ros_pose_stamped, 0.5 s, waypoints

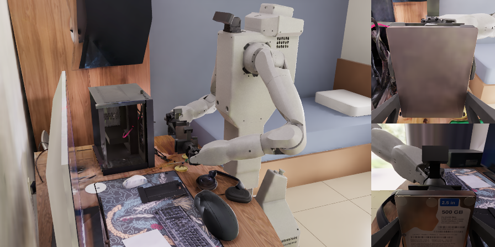R 389 57 198, 6 100 0, 100 -6 1, 70. L 391 74 163, -7 -100 -1, -100 7 -1, 70. Camera 976 1695 883, -33 -88 -34, -94 35 0
right_pose: {position: {x: 0.3892, y: 0.0567, z: 0.1977}, orientation: {x: -0.513, y: -0.488, z: -0.519, w: 0.480}}
right_gripper: {position: 0.0702}
left_pose: {position: {x: 0.3910, y: 0.0741, z: 0.1626}, orientation: {x: 0.482, y: -0.522, z: 0.481, w: 0.514}}
left_gripper: {position: 0.0700}

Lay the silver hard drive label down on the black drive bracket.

right_pose: {position: {x: 0.3884, y: 0.0576, z: 0.1977}, orientation: {x: -0.513, y: -0.487, z: -0.520, w: 0.479}}
right_gripper: {position: 0.0896}
left_pose: {position: {x: 0.3906, y: 0.0728, z: 0.1633}, orientation: {x: 0.483, y: -0.521, z: 0.480, w: 0.515}}
left_gripper: {position: 0.0294}
